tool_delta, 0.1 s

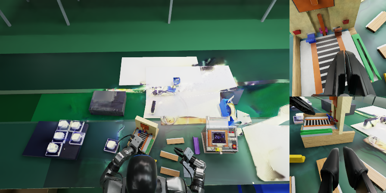R 182 1052 329, -77 18 61, 61 -5 79, 8. L -26 1064 380, 55 55 63, 75 0 -66, 2. Camera 1178, -1 82 57, 100 1 0

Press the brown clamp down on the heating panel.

R500500500500500500501 L512499515507495493501
